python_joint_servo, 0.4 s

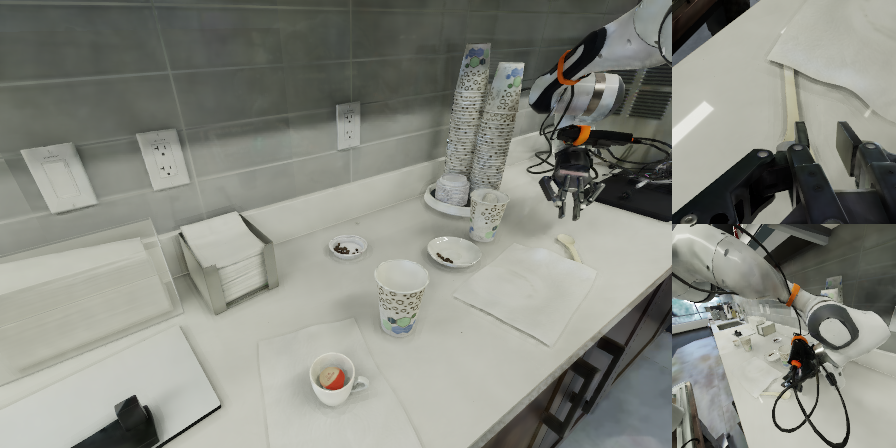R joints -26 45 -26 -83 26 77 1, 397 -320 75, -34 64 -68, 86 51 5, 26. Camera 231 544 447, 67 -56 -48, -66 -75 -3
arm.servo_j([-0.449, 0.787, -0.462, -1.441, 0.447, 1.340, 0.018])
arm.gripper.move(0.026)

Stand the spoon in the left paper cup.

arm.servo_j([-0.473, 0.885, -0.455, -1.318, 0.412, 1.287, 0.017])
